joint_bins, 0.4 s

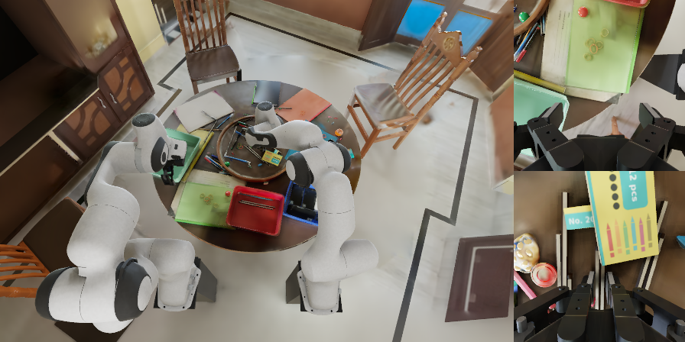R joints 13 46 9 -90 -10 135 106, 655 -53 40, 1 0 -100, -82 57 0, 13. L joints 0 -40 1 -153 -1 112 46, 330 308 309, -1 -3 -100, -100 -2 1, 85. Camera -191 -30 1257, 50 1 -87, 2 -100 1

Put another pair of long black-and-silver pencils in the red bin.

129 130 133 136 124 122 107 0 128 128 128 128 128 128 128 255
